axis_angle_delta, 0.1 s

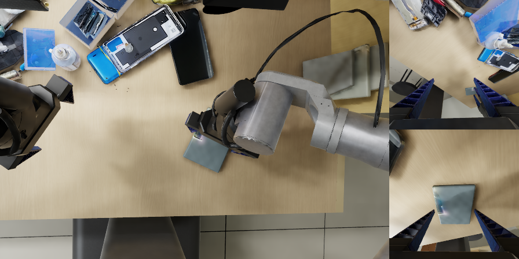R 237 -174 18, -15 7 -99, -42 -91 0, 102. L 269 151 141, -5 -16 -99, 83 -55 5, 102. Camera 286 6 859, -3 -16 -99, 2 -99 16

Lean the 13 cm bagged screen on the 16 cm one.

right position: 0.0 0.1 -0.4; rotation: 0.26 -0.23 0.94 0.2; gripper: 9.9
left position: 0.0 0.0 0.0; gripper: 10.3
